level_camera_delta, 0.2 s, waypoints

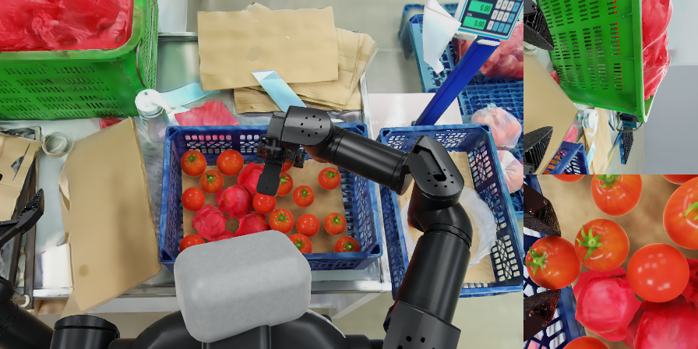R 57 1121 505, 4 98 19, -96 -1 27, 67. L -487 888 356, 33 26 91, 94 -1 -34, 92. Camera 1397, 1 92 38, 100 -1 0

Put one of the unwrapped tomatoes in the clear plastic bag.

R501457495500500500497
